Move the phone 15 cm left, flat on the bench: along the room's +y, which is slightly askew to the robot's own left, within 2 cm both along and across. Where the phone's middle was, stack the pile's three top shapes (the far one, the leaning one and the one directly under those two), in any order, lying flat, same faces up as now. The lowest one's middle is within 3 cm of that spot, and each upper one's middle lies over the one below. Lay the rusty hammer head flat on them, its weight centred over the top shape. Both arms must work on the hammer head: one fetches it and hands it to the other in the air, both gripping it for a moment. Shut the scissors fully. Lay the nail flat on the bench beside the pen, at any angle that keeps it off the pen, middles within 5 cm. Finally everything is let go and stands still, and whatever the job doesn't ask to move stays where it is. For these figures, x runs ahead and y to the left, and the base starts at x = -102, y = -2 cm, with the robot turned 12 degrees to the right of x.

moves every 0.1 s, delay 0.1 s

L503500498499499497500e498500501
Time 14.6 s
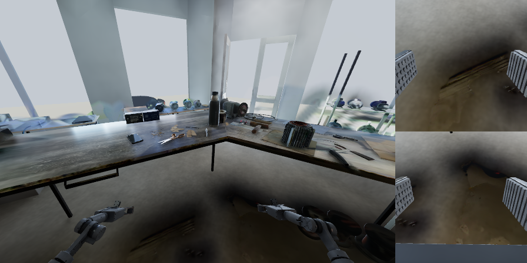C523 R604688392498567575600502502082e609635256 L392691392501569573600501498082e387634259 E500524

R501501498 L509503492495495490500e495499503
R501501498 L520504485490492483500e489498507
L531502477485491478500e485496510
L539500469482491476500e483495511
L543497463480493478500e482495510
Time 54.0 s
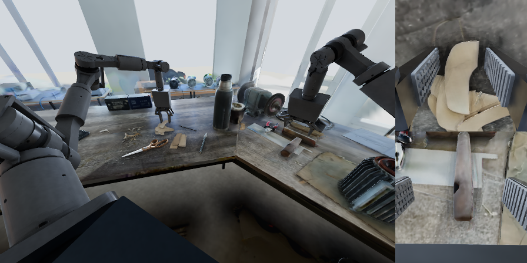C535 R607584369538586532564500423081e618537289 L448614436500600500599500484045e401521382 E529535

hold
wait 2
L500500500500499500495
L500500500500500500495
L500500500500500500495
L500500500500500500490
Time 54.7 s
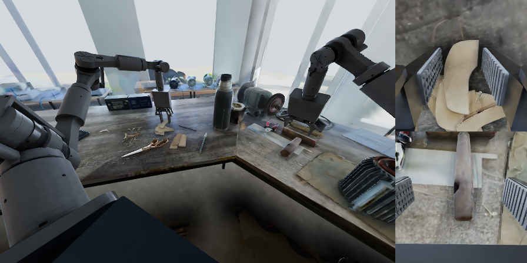C535 R607584369538586532564500423081e618537289 L448614435500600500599500484039e401521382 E529535

L500500500500500500490
L500500500500500500490
L500500500500500500490
L500500500500500500495
L500500500500500500495
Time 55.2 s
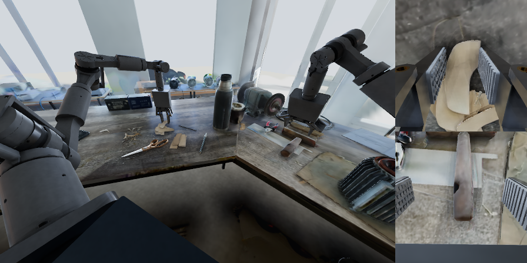C535 R607584369538586532564500423081e618537289 L448614435500600500599500484032e401521382 E529535

L500494500500500500495
L500488500500500500505
L500486501
L500486501
L501485500
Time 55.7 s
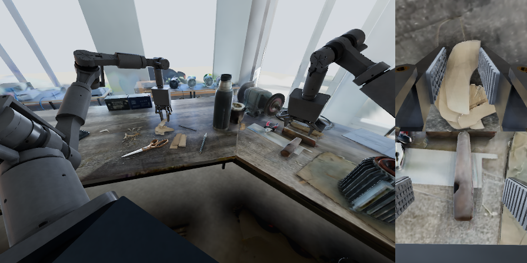C535 R607584369538586532564500423081e618537289 L448610435499600500599501484032e401519382 E529535

L501485500
L500491500
L500498500
hold
hold
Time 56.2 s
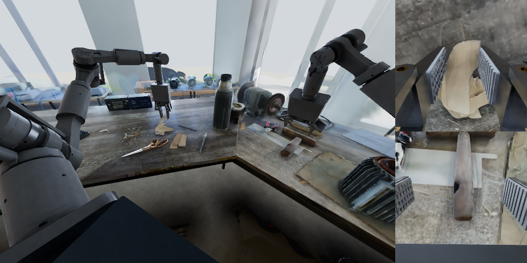C535 R607584369538586532564500423081e618537289 L448605436499600500599501484032e400518381 E529535

hold
L495499500500499500500e495500499
L480498499500496500500e483501496
L460497496500492500500e467501491
L442497492499488500500e453502484
L429497486499485500500e443505477
L421498480500483500500e435508469
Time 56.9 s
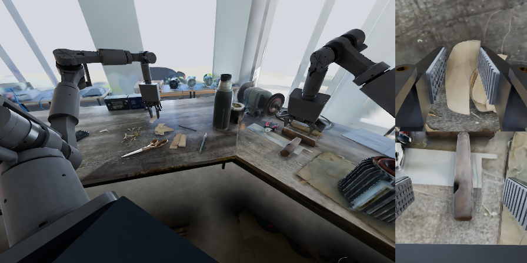C535 R607584369538586532564500423081e618537289 L429604433499600499600501498032e386519376 E529535

L416500473500482499500e432512460
L416503466500482499500e434515453
L419506460500481500500e439517448
L425508455500481500500e445519444
L437508455501483499500e453522444
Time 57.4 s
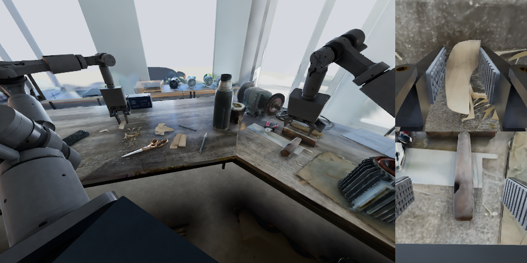C535 R607584369538586533564500424081e618537289 L387605416499600499595501530032e354525354 E529536

L448508458501485499500e463521448
L459508463501487499500e473518455
L471507471500490500500e482514466
L483504483500494500500e490508480
L495502494e496503492
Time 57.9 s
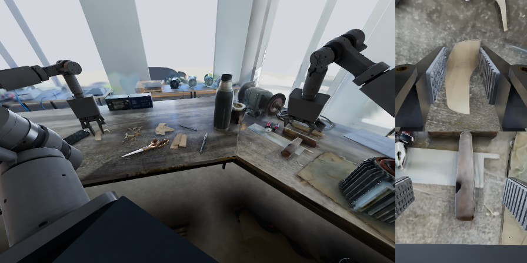C535 R607584369538586533565500424081e618537289 L364609397500600499585500552032e338534332 E529536

hold
hold
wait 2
L500502500
L500504500
L500505500
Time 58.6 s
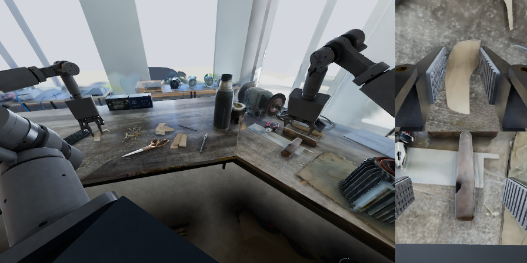C535 R607584369538586533565500424081e618537289 L364610397500600500585500553032e337535330 E529536

L500505500
L500505500
L500504500
L500504500
L500505500
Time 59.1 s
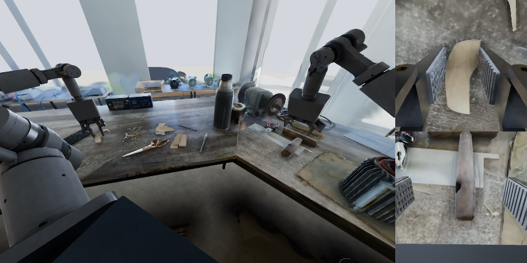C535 R607584369538586533565500424081e618537289 L364612397500600500585500552032e337535330 E529536

L500505499
L500504499
L500504500
L500505500
L500504500
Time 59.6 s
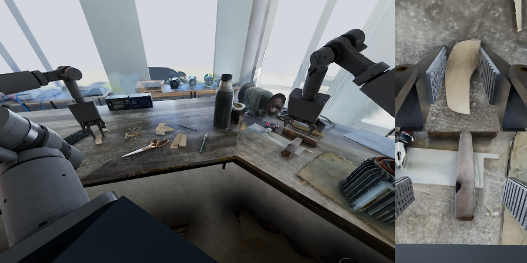C535 R607584369538586533565500424081e618537289 L364614397500600500585500552032e337535330 E529536

hold
hold
hold
hold
L500500500500500500520
L500500500500500500520
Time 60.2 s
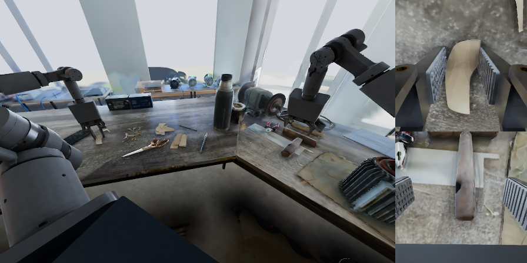C535 R607584369538586533564500424081e618537289 L364615397500600500585500553033e337535330 E529536

L500499500500500500516
L500498500
L500493500
L500488500
L501491501
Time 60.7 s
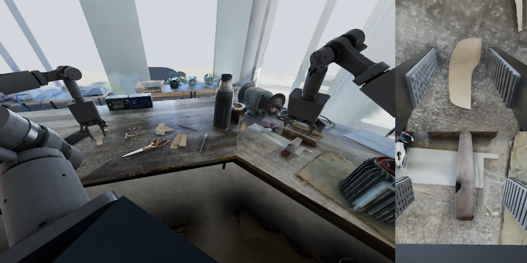C535 R607584369538586533564500424081e618537289 L364613397500600500585500553050e337535330 E529536

L501491501
L500488500
L501491501
L501491501
L500487501
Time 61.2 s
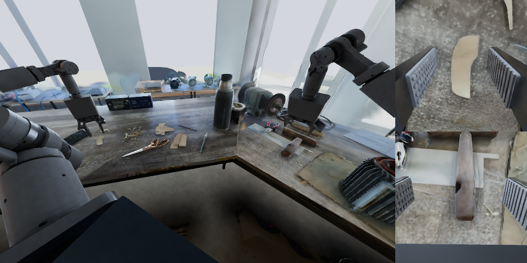C535 R607584369538586533564500424081e618537289 L364608396500600500585500553050e337535330 E529536

L501491502
L501497501
hold
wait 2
L503499502500502500500e502499503
L511498508500508500500e505496510
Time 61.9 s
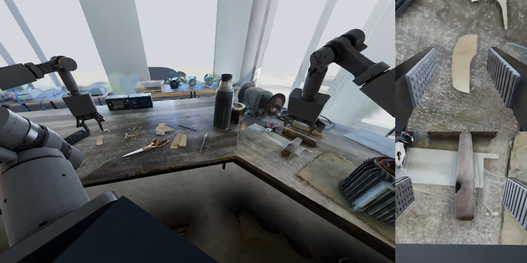C535 R607584369538586533565500424081e618537289 L364605397500600500585500553050e338534332 E529536

L521496516501515501500e509492519
L532494522501521501500e515489527
L543493526501526501500e520487534
L552493528501531501500e526485539
L560494528501535501500e532484542
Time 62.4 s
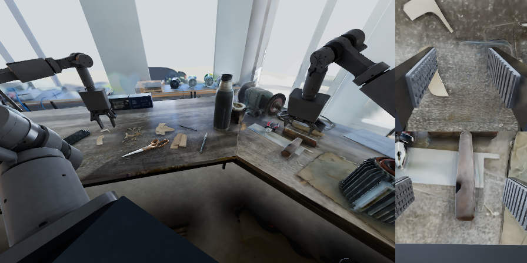C535 R607584369538586533564500424081e618537289 L379603407499600501598500518050e345530344 E529536

L568495526500538501500e538484544
L573497521500539501500e543484543
L577499516500540501500e546486541
L577502510499540501500e549488538
L576504505499538501500e550490534
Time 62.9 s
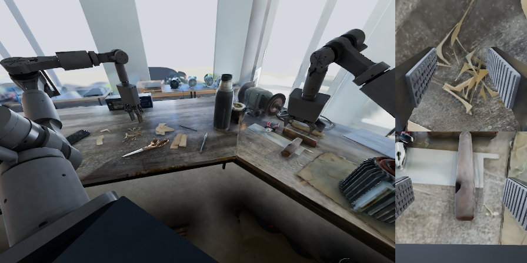C535 R607584369538586533564500424081e618537289 L416601418500600502586501448050e365522364 E529536

L572506498499536501500e549492528
L566507494499533501500e546494523
L557507492499528500500e541496518
L547507491499523500500e534498513
L534506492499517500500e526499509
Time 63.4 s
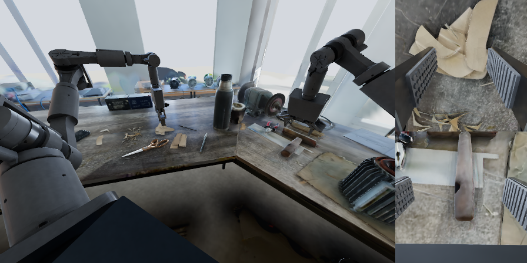C535 R607584369538586532564500423081e618537289 L450604416500600501541501409050e388518377 E529536

L520503494499510500500e515499505
L507501498500503500500e506500502
hold
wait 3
L500504500500500500492
L500507500500500500492
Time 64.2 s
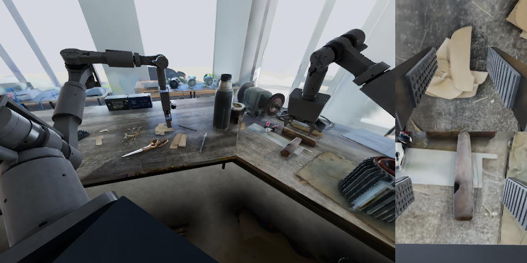C535 R607584369538586532564500424081e618537289 L458606414500600500529500404049e394518380 E529536

L499508500500500500494
L499507500
L499507500
L499506500
L500505500
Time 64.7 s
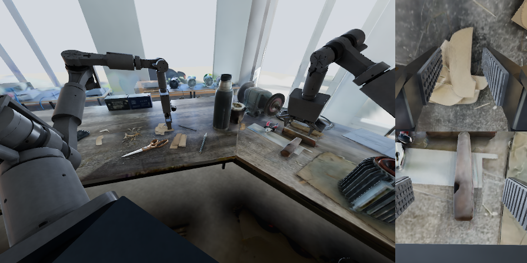C535 R607584369538586532564500424081e618537289 L458609414501600500529500404040e394519380 E529536

L500505500
L500505500
L499505500
L500503500
L500503500
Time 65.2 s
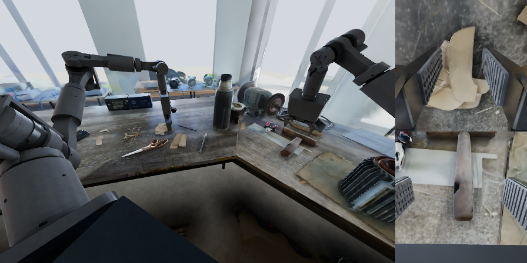C535 R607584369538586532564500424081e618537289 L457611414501600500529500404040e394520380 E529536

L500504500
L499505500
L500505500
L500505500
L500504500
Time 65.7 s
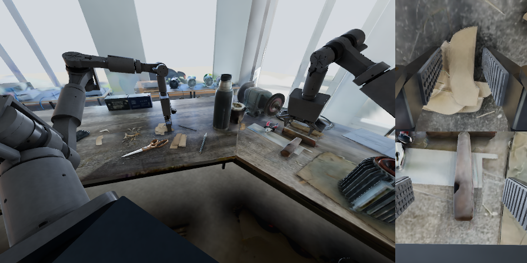C535 R607584369538586532564500424081e618537289 L457613415501600500530500404040e394521380 E529536

L500504500
L500503500
hold
hold
hold
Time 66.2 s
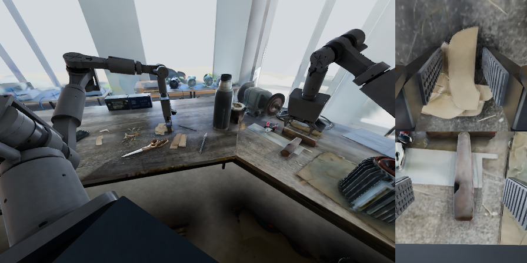C535 R607584369538586532564500423081e618537289 L457615415501600500530500404040e394521380 E529536

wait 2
L500500500500500500495
L500500500500500500495
L500500500500500500495
L500500500500500500490
L500500499500500500495
L500500499500500500490
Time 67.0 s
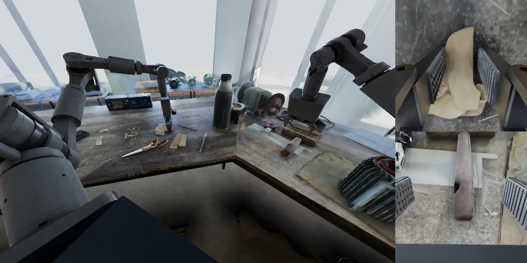C535 R607584369538586532564500423081e618537289 L457615415501600500530500404032e394521380 E529536

L500500500500500500495
L500500500500500500495
L500494500500500500495
L500488500500500500505
L500485500
